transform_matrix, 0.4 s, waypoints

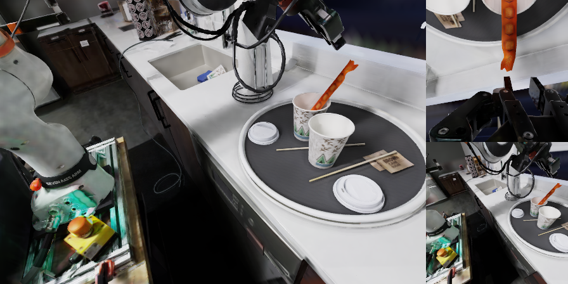R 658 -185 271, 62 -22 -75, 35 94 1, 28. Camera 253 -518 447, 21 72 -67, 90 -41 -15
matrix: -0.702 0.346 0.623 0.658 0.267 0.938 -0.221 -0.185 -0.661 0.011 -0.751 0.271; gripper: 0.028

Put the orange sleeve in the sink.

matrix: -0.709 0.316 0.631 0.675 0.232 0.949 -0.214 -0.200 -0.666 -0.005 -0.746 0.167; gripper: 0.062
